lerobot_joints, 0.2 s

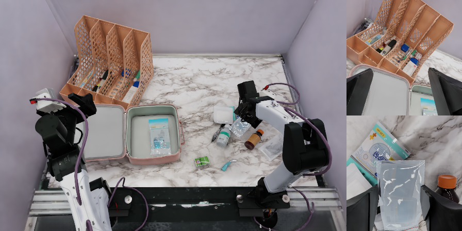R joints 11 94 56 -30 28 49, 341 -292 60, 41 -40 -82, -70 -71 0, 59. L joints 25 34 39 -8 19 -23, 267 361 310, 99 12 -6, 13 -91 40, 89. Camera -172 50 968, 50 -1 -87, -1 -100 1
{"right_j1.pos": 10.9, "right_j2.pos": 93.5, "right_j3.pos": 55.9, "right_j4.pos": -29.9, "right_j5.pos": 28.2, "right_j6.pos": 49.3, "right_grip.pos": 67, "left_j1.pos": 25.1, "left_j2.pos": 33.6, "left_j3.pos": 39.3, "left_j4.pos": -8.4, "left_j5.pos": 18.9, "left_j6.pos": -22.7, "left_grip.pos": 100}

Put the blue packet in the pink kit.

{"right_j1.pos": 19.2, "right_j2.pos": 90.6, "right_j3.pos": 59.7, "right_j4.pos": -37.2, "right_j5.pos": 28.9, "right_j6.pos": 52.9, "right_grip.pos": 59, "left_j1.pos": 25.1, "left_j2.pos": 33.6, "left_j3.pos": 39.3, "left_j4.pos": -8.4, "left_j5.pos": 18.9, "left_j6.pos": -22.7, "left_grip.pos": 100}
